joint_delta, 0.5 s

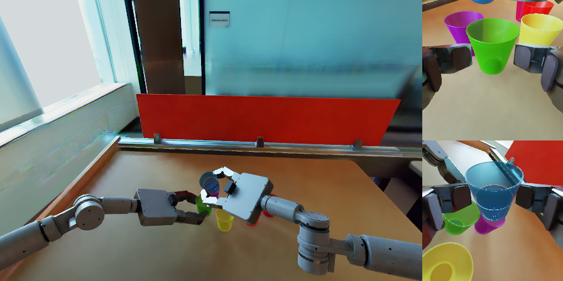R joints 147 -66 4 97 0 -36 -143, 705 6 166, 71 59 -38, 70 -55 46, 57. L joints -117 -65 143 -94 -59 32 25, 675 42 58, 42 -77 -47, -89 -46 -3, 50. Torso joints 247. Base. Camera 53 0 755, 87 0 -50, 1 -100 0

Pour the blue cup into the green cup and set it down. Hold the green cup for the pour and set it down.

R556573506532750576501474 L517521498458526504469481
